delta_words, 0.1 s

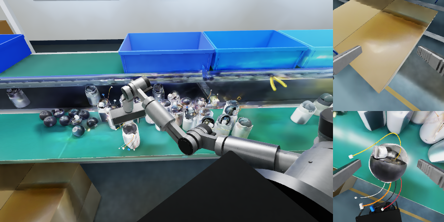R -198 600 588, -18 91 38, 91 0 42, 92. L -620 803 124, -45 67 59, 82 4 58, 92. Base. Head -35 41. Camera 760, 0 65 76, 100 0 0

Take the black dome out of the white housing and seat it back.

R down 4 close 1 L right 0 B500500500
